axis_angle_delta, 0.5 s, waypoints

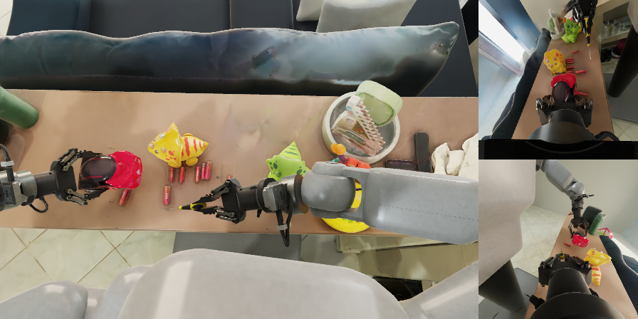R 215 91 125, -14 83 -54, 91 32 25, 14. L 276 340 76, 45 -52 -73, -89 -25 -37, 87. Camera 115 -18 892, 28 3 -96, 13 -99 0

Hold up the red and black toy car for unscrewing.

right position: 0.5 -0.7 -0.2; rotation: -0.45 0.85 -0.27 10.7; gripper: 0.0
left position: 3.3 1.4 0.0; rotation: 0.97 0.16 -0.16 5.3; gripper: 4.7
